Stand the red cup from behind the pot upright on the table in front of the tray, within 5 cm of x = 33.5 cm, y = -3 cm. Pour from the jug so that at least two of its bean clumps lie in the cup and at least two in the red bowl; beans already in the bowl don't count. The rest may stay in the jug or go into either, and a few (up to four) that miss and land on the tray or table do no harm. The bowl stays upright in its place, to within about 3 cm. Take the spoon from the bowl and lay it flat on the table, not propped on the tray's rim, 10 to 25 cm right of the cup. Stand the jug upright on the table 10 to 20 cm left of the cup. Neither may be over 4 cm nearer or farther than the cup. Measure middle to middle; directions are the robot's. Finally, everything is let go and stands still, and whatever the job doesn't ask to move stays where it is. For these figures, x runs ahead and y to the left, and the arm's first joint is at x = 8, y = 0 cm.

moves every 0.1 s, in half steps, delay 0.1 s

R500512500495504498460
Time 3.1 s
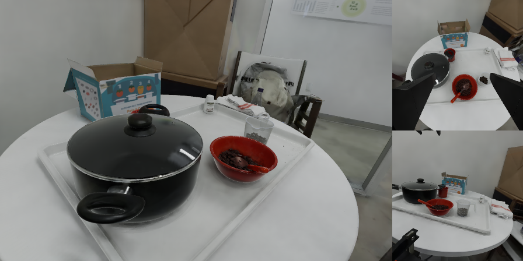C527 R542477338446564554571500570086

R500524500488506495460
R497556499477514489469
R497578499466522486490
R495604498454528480507
R495618498448532477500
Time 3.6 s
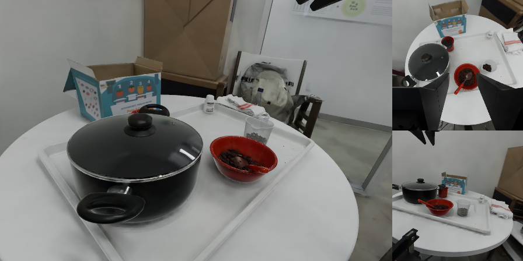C527 R541489337457578546578507562040

R494624496445534476500
R496626496445534476500
R496624496445534476500
R494624496444534477500
R494620496446532478500
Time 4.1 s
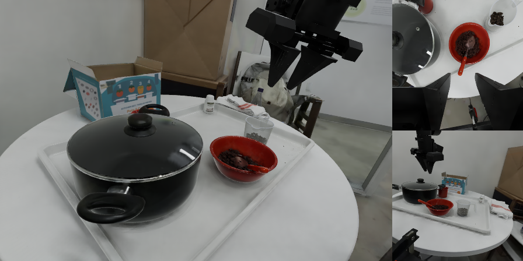C527 R540520336485598511594510532038

R493616495451530478500
R494596496461524481500
R495578498469520487500
R497552499480514492500
R498532501488508495500
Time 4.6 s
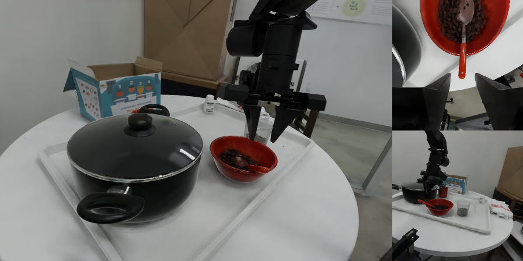C527 R539544335500597477600502508038

R498514501495502498500
R498504501
hold
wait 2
R502506499
R502516495
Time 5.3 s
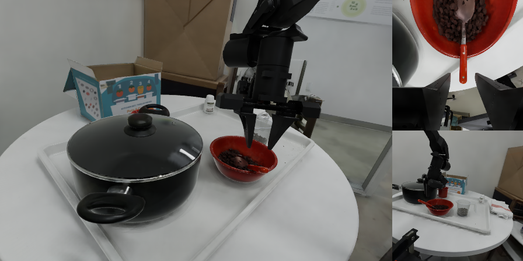C527 R539548335501596474600501505038

R504532489
R504544485499500498500
R504546485
R503542487
R503528492
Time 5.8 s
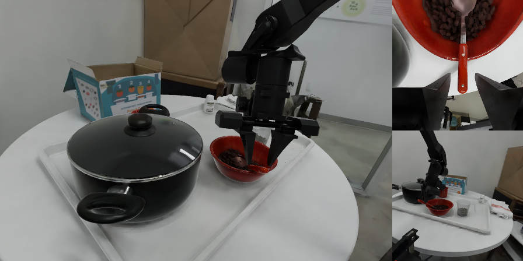C527 R540556331501596473600500506038

R502516495
R499506498499498498461
R499500498497498499461
R500500500498500501476
R500500500500500500487
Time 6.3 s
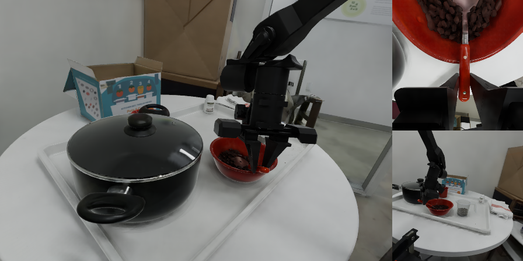C527 R539559331502596473600500506013

R500500500500500500487
R502500499500500500487
R499492498
R501484497
R503466496502502499490
R502448495506502499490
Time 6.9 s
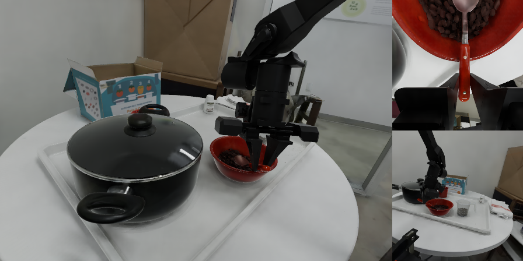C527 R540557330501596473600500506013

R507440501518506500490
R513440504530510501490
R515456508530512501490
R513472512525510501490
R507488505512506501490
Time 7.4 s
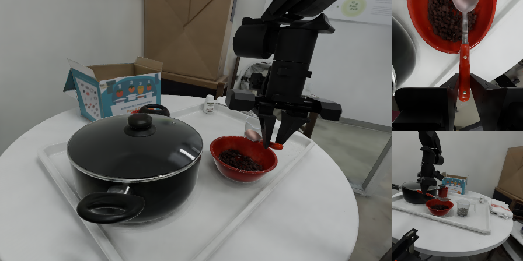C527 R542544331500600490600500499013

R501494502
hold
hold
hold
R513502504504506498490
R527506509507512496490
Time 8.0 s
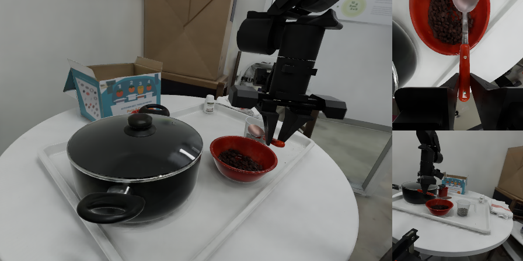C527 R543543331500600494600500497013

R561516519517528494490
R586522528525542492490
R609530535529552490490
R619534536531556491490
R614550535527548491490
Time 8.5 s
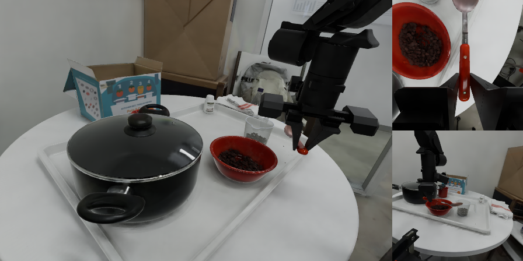C527 R562548337507599510594497466013

R603560531523538493490
R576576522515524495490
R560586517507514496490
R534580510504506498490
R522572504
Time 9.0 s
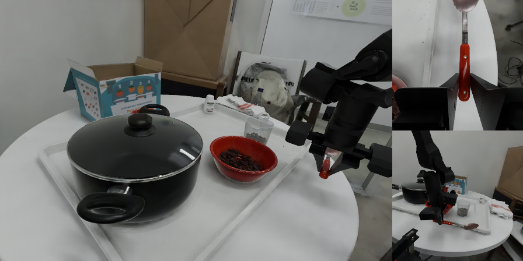C527 R582565343516596522582499443013

R507552501
R504538498
R500522500
R499514498
R500504500
